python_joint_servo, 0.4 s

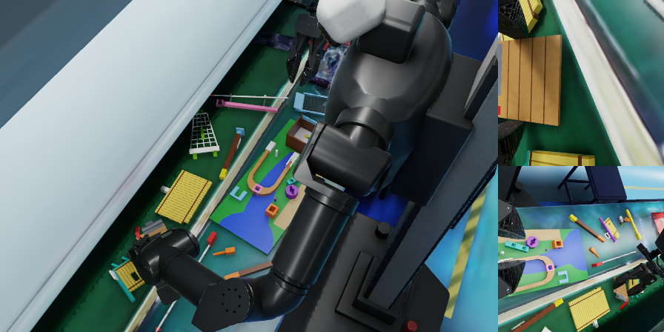R joints -2 -124 8 -149 -89 16 28, 233 -121 341, -3 65 -76, 96 -20 -21, 24. L joints -11 55 -27 -85 -142 -33 31, 444 320 14, 38 -47 -80, 60 78 -17, 86. Camera -68 731 1265, 26 -50 -83, -89 -46 0
right.servo_j([-0.042, -2.166, 0.142, -2.606, -1.549, 0.273, 0.494])
right.gripper.move(0.024)
left.servo_j([-0.194, 0.951, -0.477, -1.486, -2.480, -0.575, 0.545])
left.gripper.move(0.086)

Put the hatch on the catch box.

right.servo_j([0.145, -2.094, 0.039, -2.667, -1.660, 0.266, 0.238])
left.servo_j([-0.136, 1.009, -0.421, -1.615, -2.389, -0.628, 0.486])
left.gripper.move(0.074)
